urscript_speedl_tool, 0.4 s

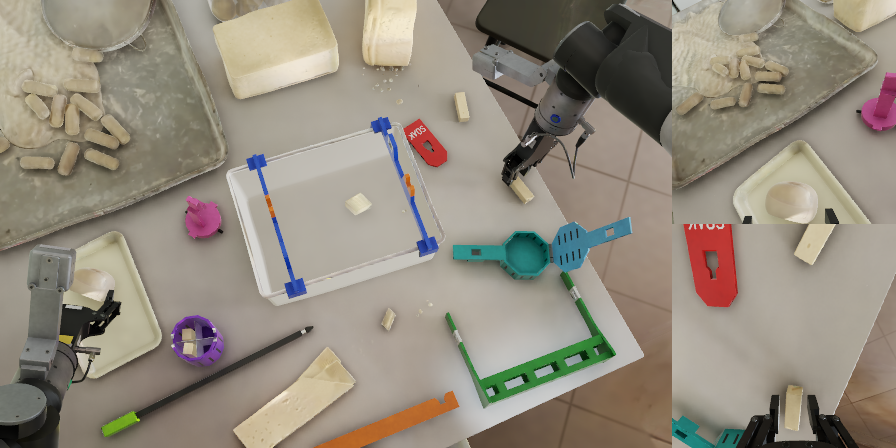R 278 939 409, -10 98 -16, 82 17 55, 25. L -348 887 204, -12 72 69, 97 22 -7, 70. Camera 968, 0 94 33, 100 0 0

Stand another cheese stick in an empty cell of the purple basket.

speedl(in_tool([0.002, 0.001, 0.027, 0.00, 0.00, 0.00]), a=5) # right
rq_move(158) # right
speedl(in_tool([0.000, 0.000, 0.000, 0.00, 0.00, 0.00]), a=5) # left
rq_move(0) # left
